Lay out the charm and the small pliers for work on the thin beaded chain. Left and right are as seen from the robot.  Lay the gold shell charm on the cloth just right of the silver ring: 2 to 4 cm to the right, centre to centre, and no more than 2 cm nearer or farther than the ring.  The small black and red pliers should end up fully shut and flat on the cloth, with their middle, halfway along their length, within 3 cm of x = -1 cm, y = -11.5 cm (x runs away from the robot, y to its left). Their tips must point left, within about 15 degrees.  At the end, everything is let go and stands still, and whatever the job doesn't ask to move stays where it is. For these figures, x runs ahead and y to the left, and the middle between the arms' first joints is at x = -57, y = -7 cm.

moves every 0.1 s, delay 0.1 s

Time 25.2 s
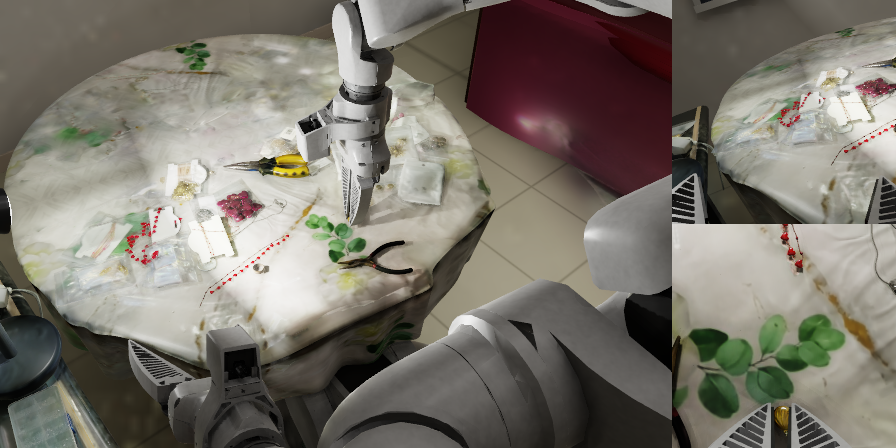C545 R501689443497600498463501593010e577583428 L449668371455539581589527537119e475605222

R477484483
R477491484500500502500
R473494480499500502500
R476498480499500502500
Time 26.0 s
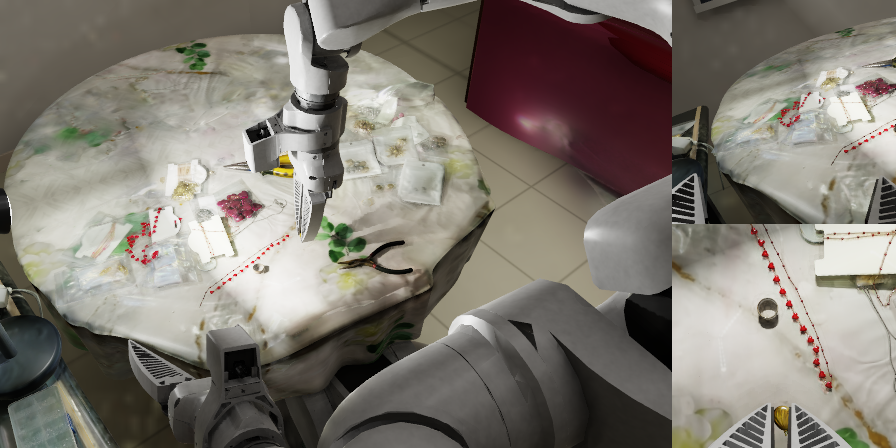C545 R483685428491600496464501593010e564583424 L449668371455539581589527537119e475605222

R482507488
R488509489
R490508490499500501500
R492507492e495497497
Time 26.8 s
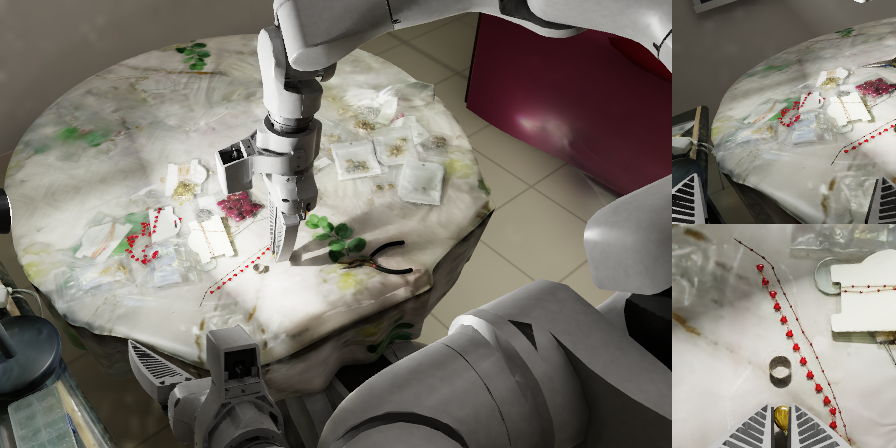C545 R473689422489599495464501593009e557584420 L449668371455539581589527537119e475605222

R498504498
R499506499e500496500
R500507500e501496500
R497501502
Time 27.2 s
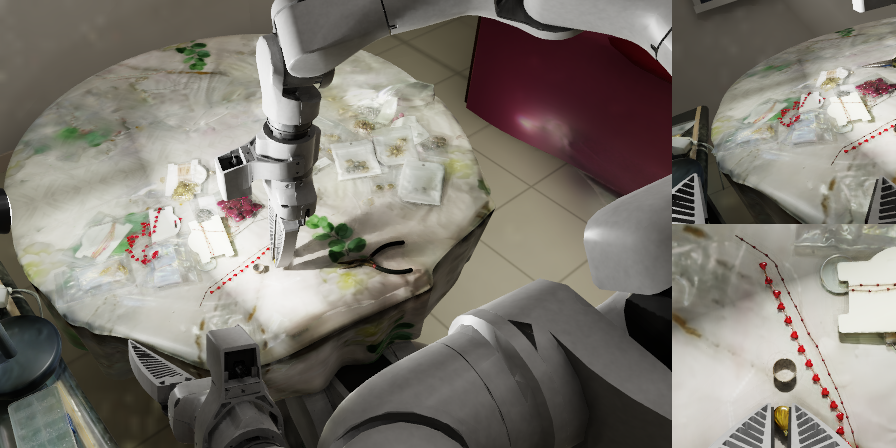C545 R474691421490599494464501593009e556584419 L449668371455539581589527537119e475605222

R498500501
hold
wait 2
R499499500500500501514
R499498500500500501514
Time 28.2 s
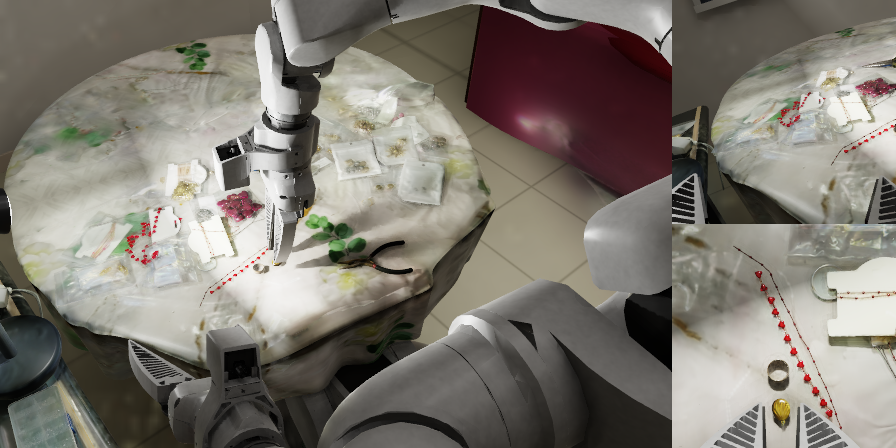C545 R474687421489599495464501593021e558581420 L449668371455539581589527537119e475605222

R536489504501503498500
R524492504e517482506
R524495504501503499500e517482504
R529494504502504499500
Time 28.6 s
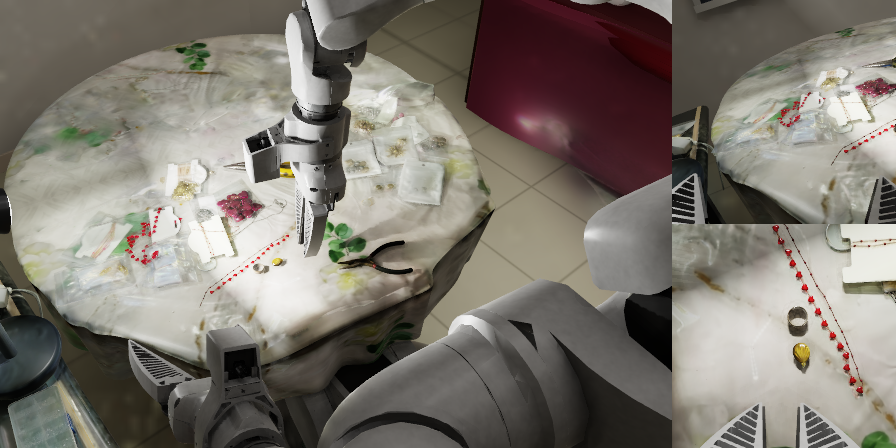C545 R486683422491600496468501595021e566575423 L449668371455539581589527537119e475605222

R536496504501504497500
R526498504501503498500
R526499503501503498500e516485502
R533500503501504497500e520482501
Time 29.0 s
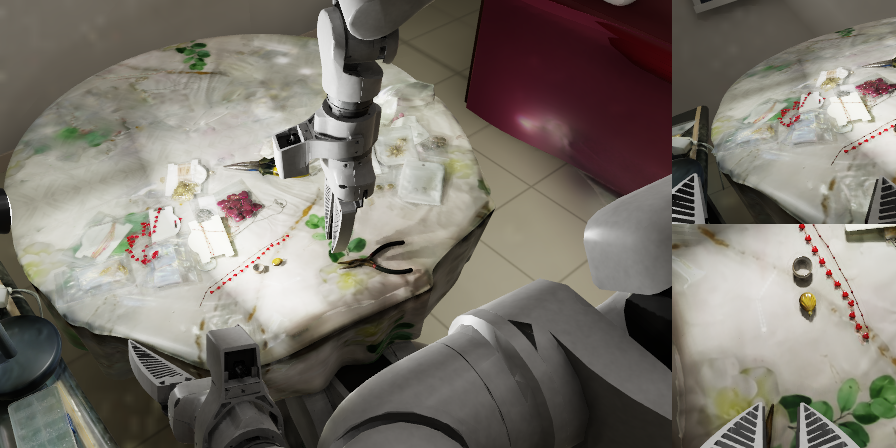C545 R499683422495600497473501596021e574571425 L449668371455539581589527537119e475605222

R531496505502504498500
R522497503
R521500502500502499500
R521502501e513487499
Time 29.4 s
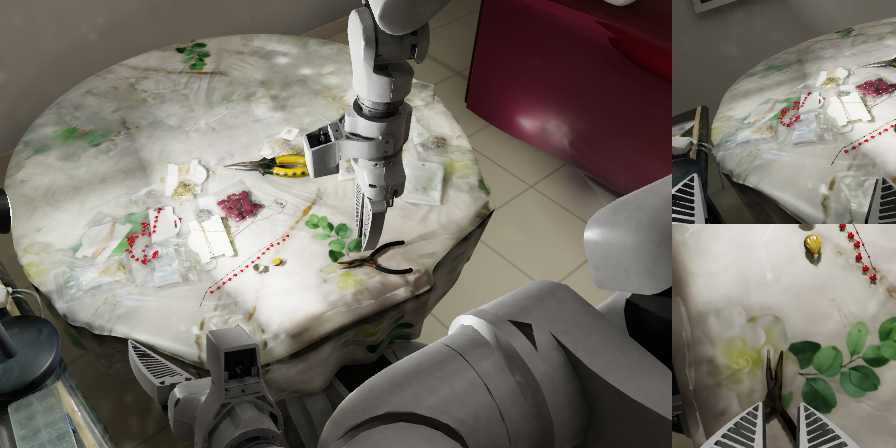C545 R509683424497600499477500597021e581566426 L449668371455539581589527537119e475605222

R519502501501502499500e511485497
R510498501
R510500501
R509501501500501499500
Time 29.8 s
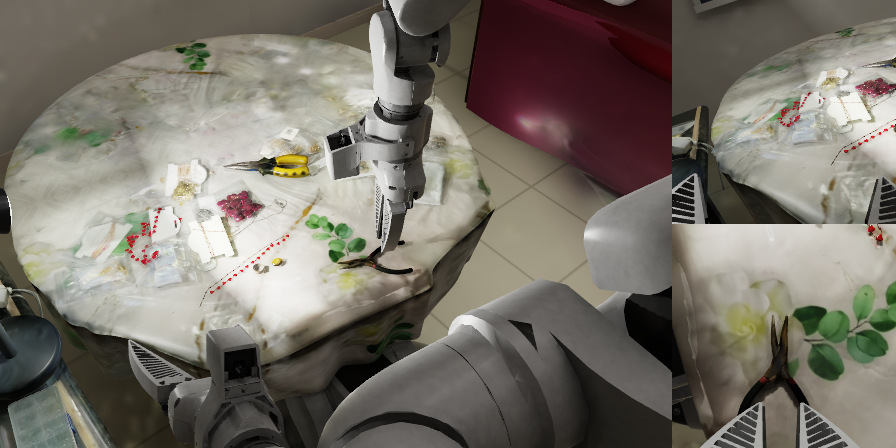C545 R516684424498600500478500598021e584563426 L449668371455539581589527537119e475605222

R507501501e502491497
R507501501e502490497
R503498499
R505499498
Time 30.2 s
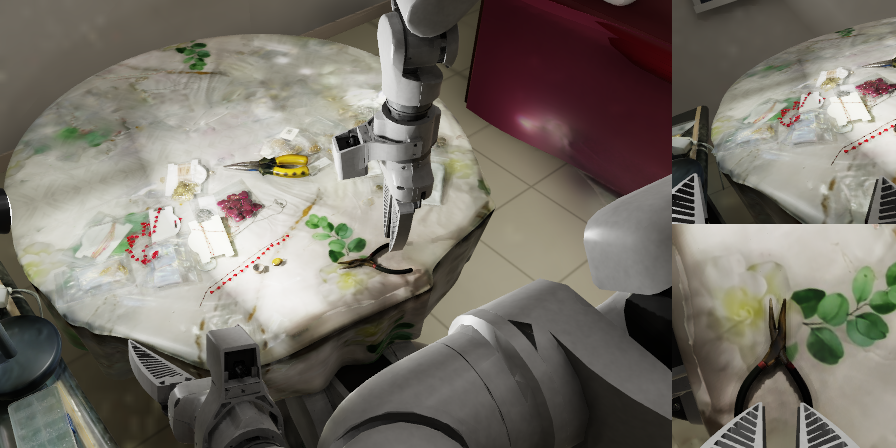C545 R518684425499600500479500598021e586561425 L449668371455539581589527537119e475605222

R506501499
R505501499500501500500
R502500500e500494498
Re499495498
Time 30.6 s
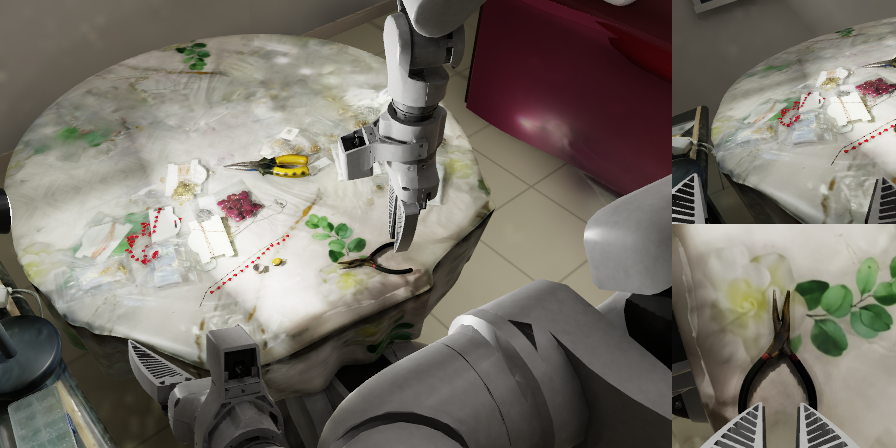C545 R520684425499600500480500598021e587560425 L449668371455539581589527537119e475605222

R499499499
R500500498
R500500498
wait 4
R496505497499501500540
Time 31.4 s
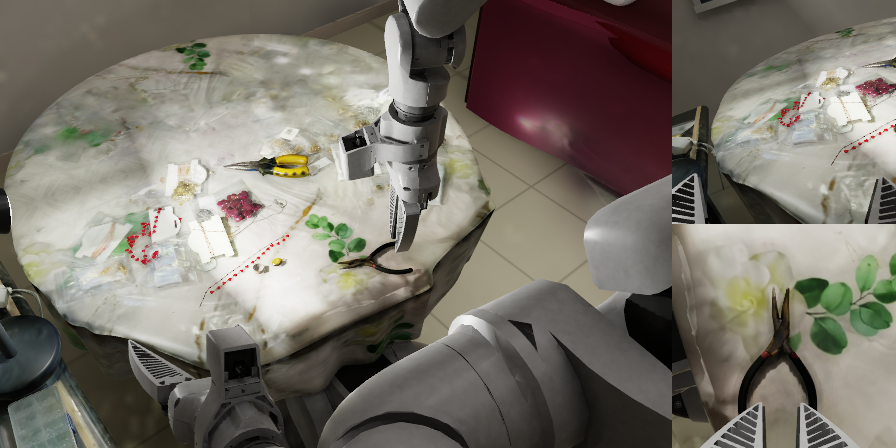C545 R520684425499600500480500598021e586560425 L449668371455539581589527537119e475605222

R494510496499502499540
R494512498500501499540
R496508499500500499524
R498507500500500500512
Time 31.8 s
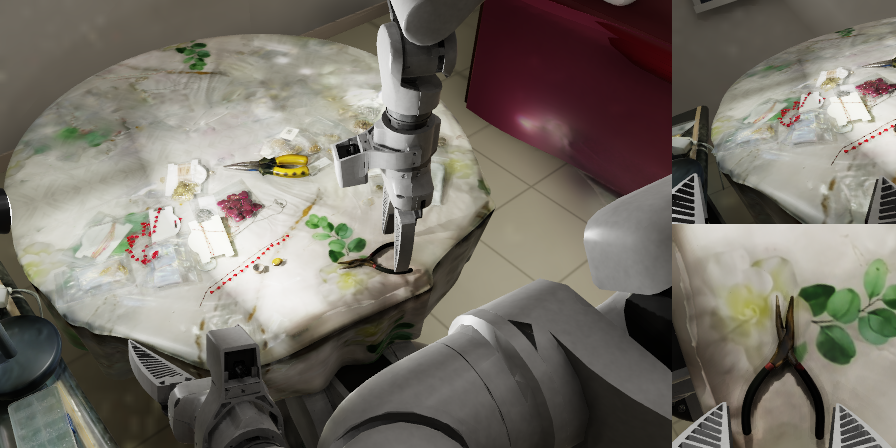C545 R518687423500600499482501598079e584561425 L449668371455539581589527537119e475605222

R500507500
R501507500
R502508500
R502508501
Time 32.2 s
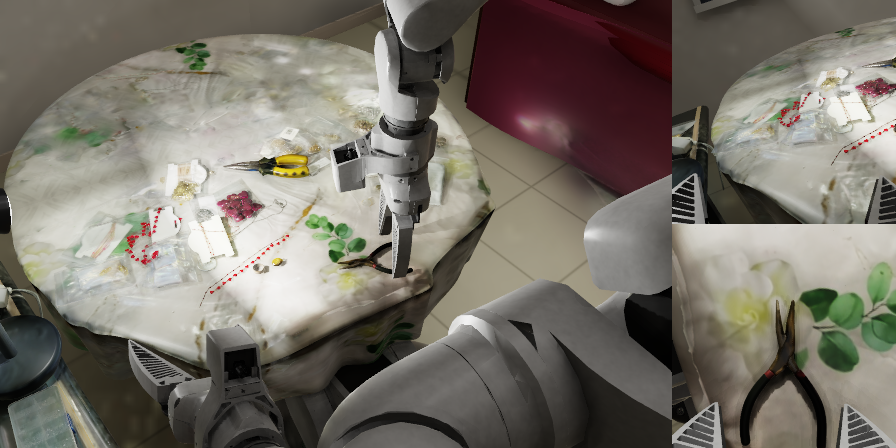C545 R518689423500600499482501598081e583563426 L449668371455539581589527537119e475605222

R502508501
R501507502
R501505502
R501503503
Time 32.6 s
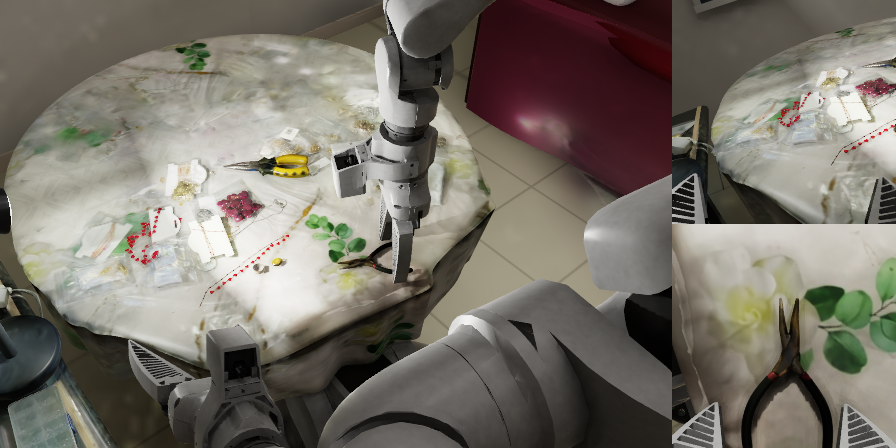C545 R518691423500600498482501598081e583564426 L449668371455539581589527537119e475605222

R501502503
R501502502
R501502502
R501502502
R500501502
hold
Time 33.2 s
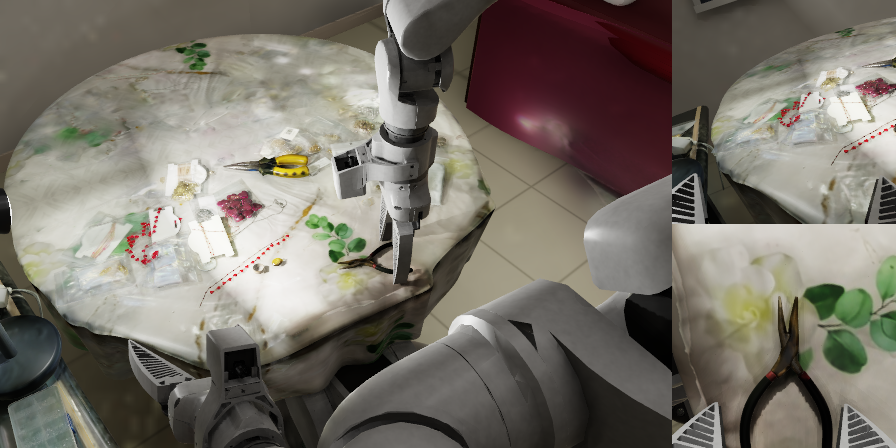C545 R518692423500600499482501598081e583564426 L449668371455539581589527537119e475605222

hold
hold
R500500501500500500460
R500500501500500500460
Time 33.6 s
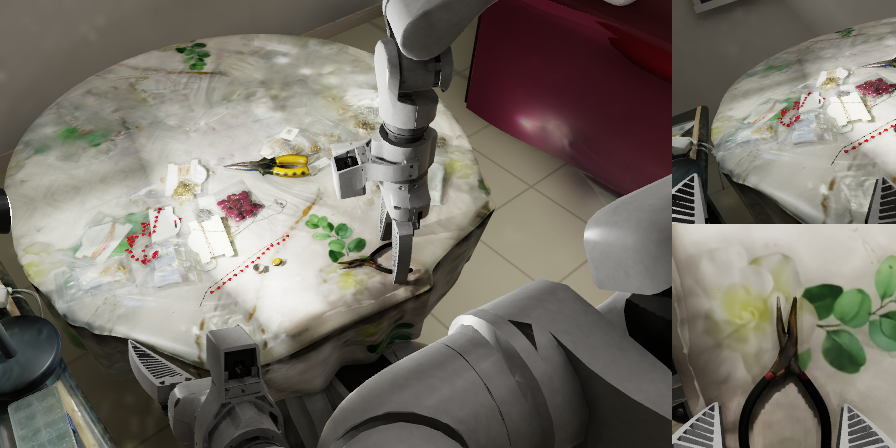C545 R518692423500600499482501598061e583564426 L449668371455539581589527537119e475605222

R500500500500500500475
R501500500500500500491
R501500499500500500491
R500500499500500500492
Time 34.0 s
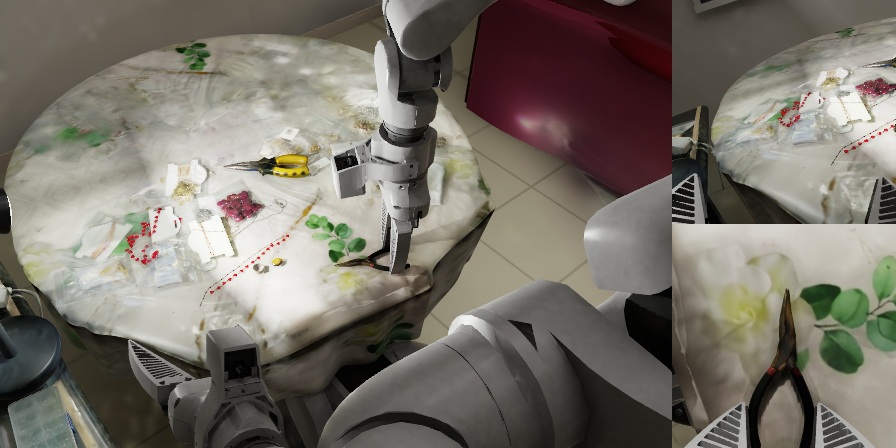C545 R518692423500600499482501598045e583564426 L449668371455539581589527537119e475605222

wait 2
R500496500
R500491500
R493485510500497500490
R484482521500494500490
R484485522501494500490
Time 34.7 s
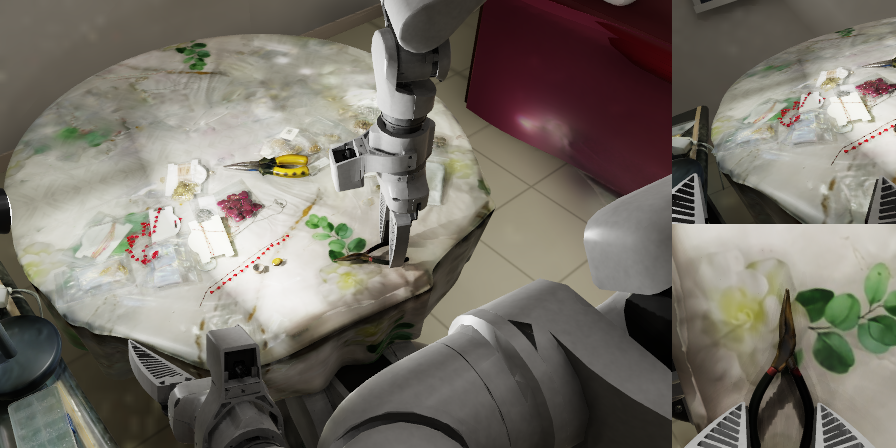C545 R516689426500600499479501598044e582563425 L449668371455539581589527537119e475605222

R483491522500492500490
R479493527500489500490
R482496523500491500490
R481500521500491500490
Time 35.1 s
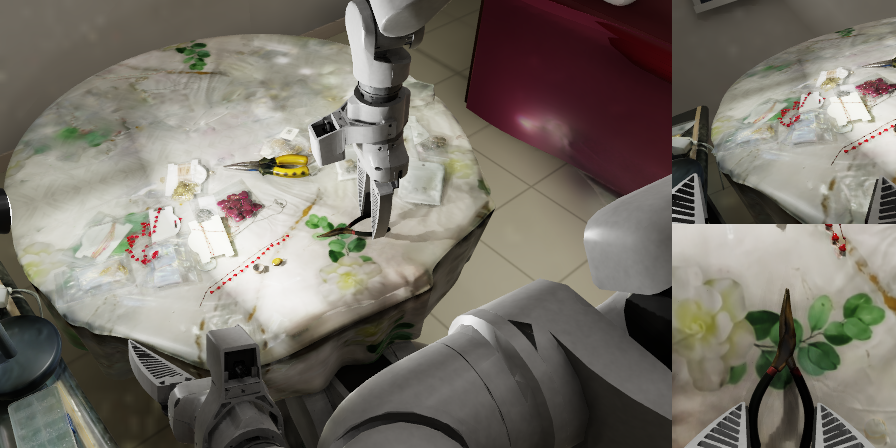C545 R508684437500600500465501594044e577564424 L449668371455539581589527537119e475605222

R480503524500490500490
R482504521500490501490e489515501
R485507516500493501490e491517502
R488509512499496500490
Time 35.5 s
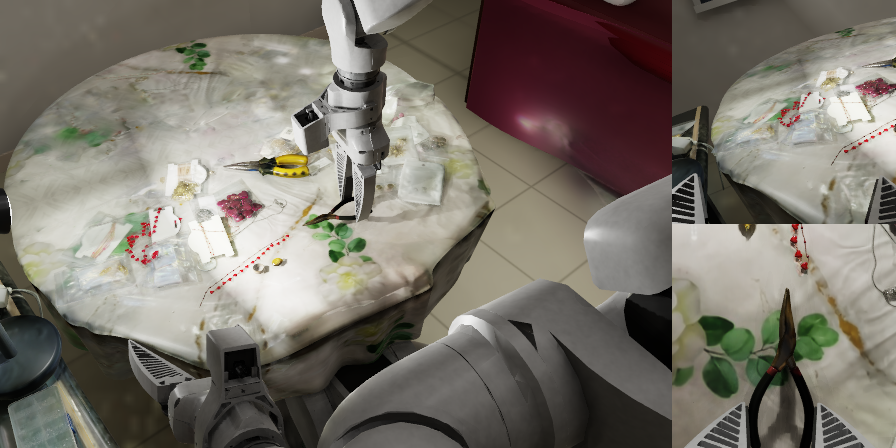C545 R502686447500600500453500588044e572567424 L449668371455539581589527537119e475605222

R491508510499496500490
R493507508499497500490
R494506507
R495505506500498500490
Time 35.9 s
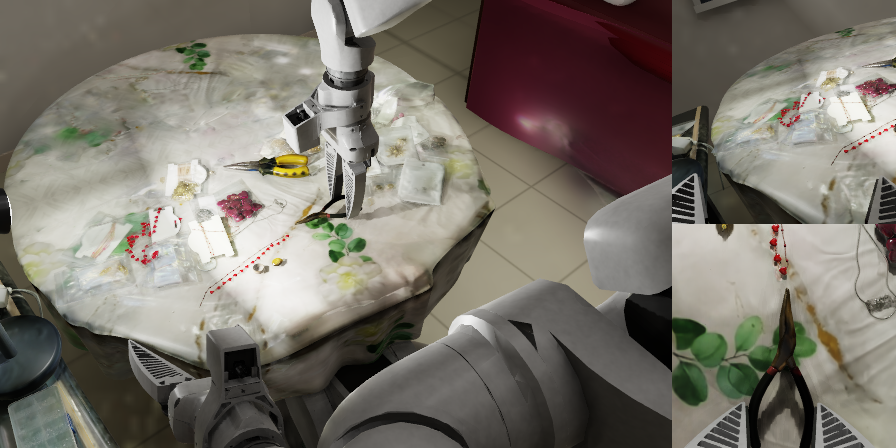C545 R498689451500600499450501586044e570572424 L449668371455539581589527537119e475605222

R496503504
R497502503
R499502503
R500503501
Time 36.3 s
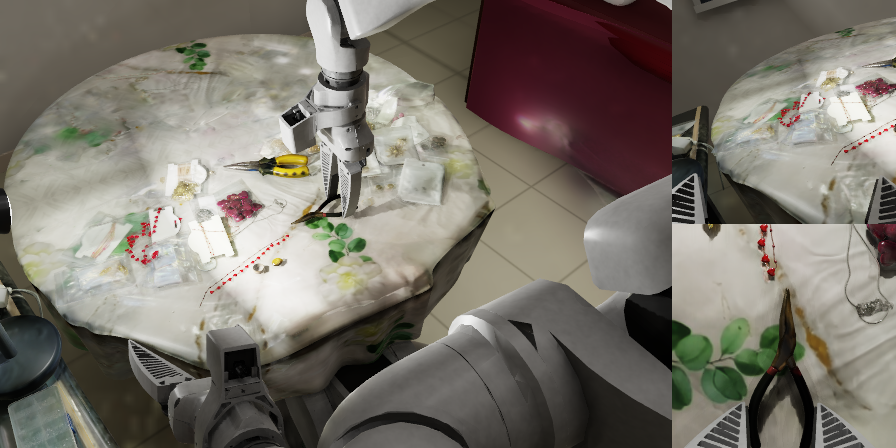C545 R497690452500600499448500586044e568574424 L449668371455539581589527537119e475605222

R500504500
R500505500
R499504501
R499502502
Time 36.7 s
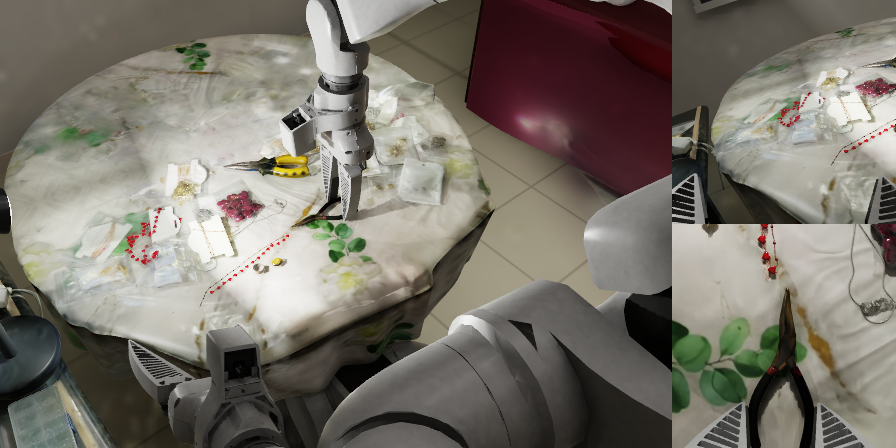C545 R497692452500600499448501586044e568574424 L449668371455539581589527537119e475605222

R500500502
hold
hold
R500499501501499500514
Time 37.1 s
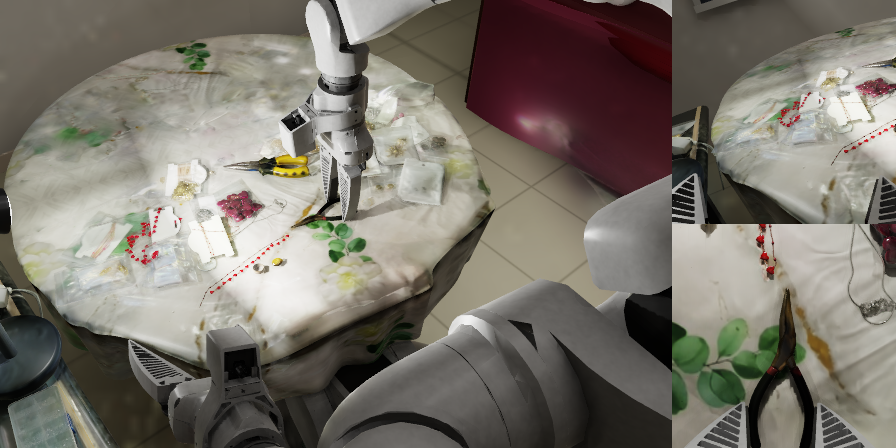C545 R497692452500600499448501586044e568575424 L449668371455539581589527537119e475605222

R500498501501499500514
R500488501500500500510
R500478502
R504460500
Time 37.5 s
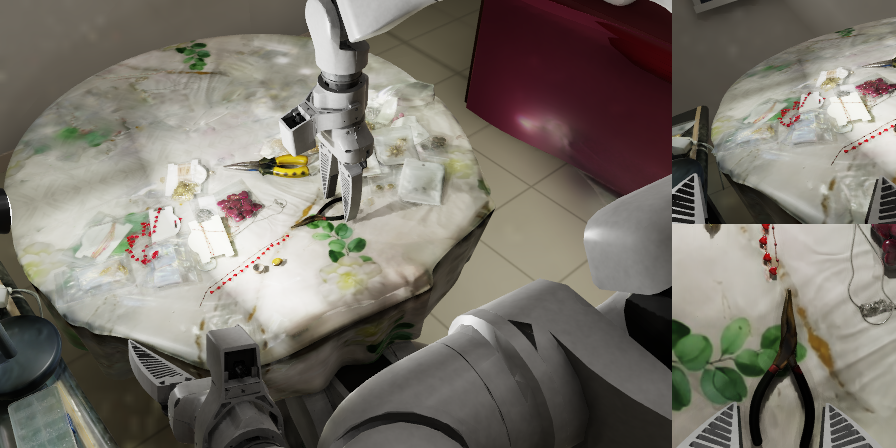C545 R497689452500600499448501585056e569573424 L449668371455539581589527537119e475605222

R508446498
R504462500
R499485500
R499497497
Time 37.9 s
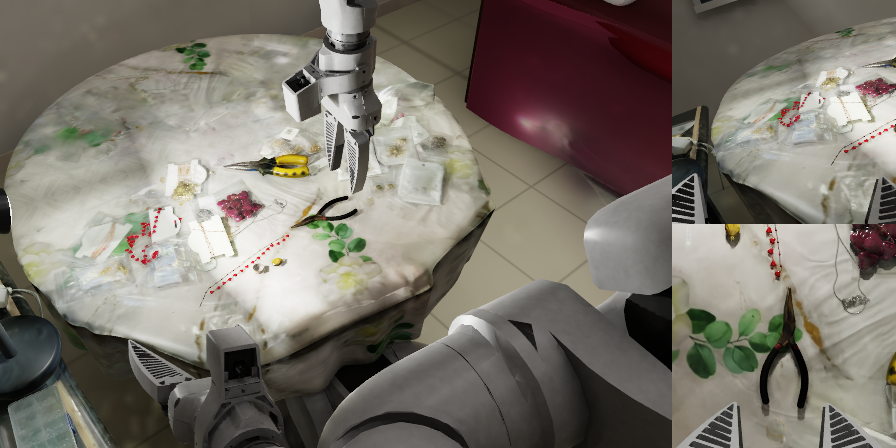C545 R499675452500600500448500585056e572564423 L449668371455539581589527537119e475605222

R499498497
R499498497
R499499498
hold
hold
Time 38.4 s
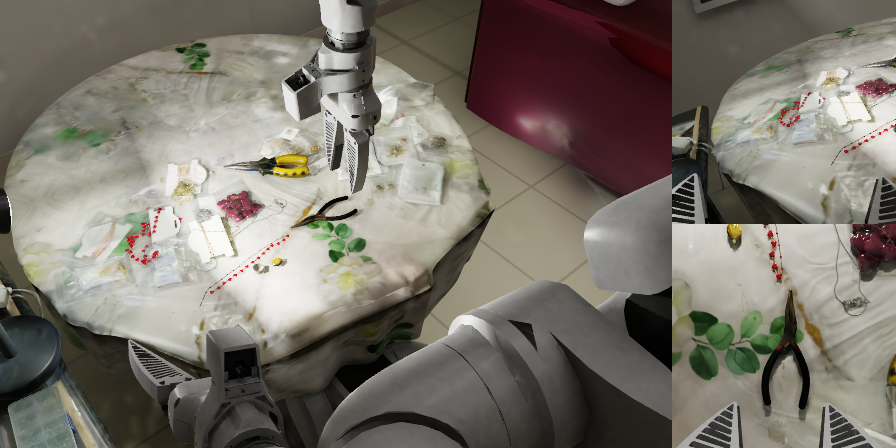C545 R499675452500600500448500585056e572564423 L449668371455539581589527537119e475605222

hold
hold
hold
hold
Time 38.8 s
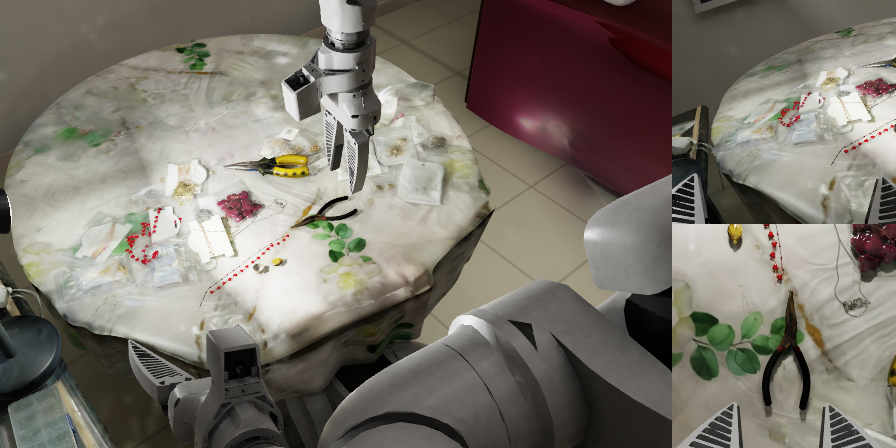C545 R499675452500600500448500585056e572564423 L449668371455539581589527537119e475605222

hold
hold
hold
hold
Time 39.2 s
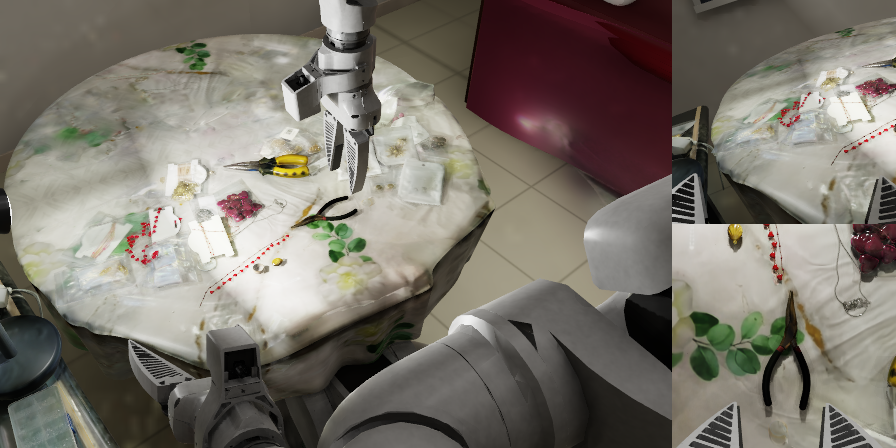C545 R499675452500600500448500585056e572564423 L449668371455539581589527537119e475605222

hold
hold
hold
hold
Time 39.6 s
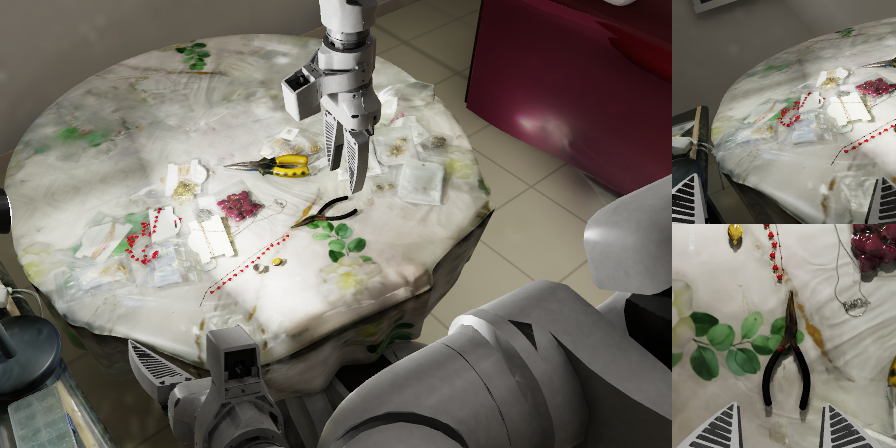C545 R499675452500600500448500585056e572564423 L449668371455539581589527537119e475605222

done
